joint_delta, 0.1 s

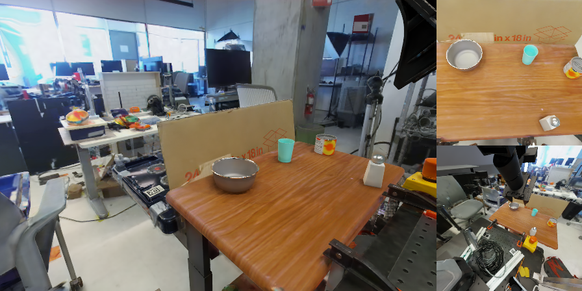R joints -5 79 76 -42 -1 -8, 357 -33 260, 71 -4 -70, 3 -100 8, 74. Camera 250 420 274, 77 -55 -33, -58 -81 -1

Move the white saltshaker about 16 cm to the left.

R416621539470432330500
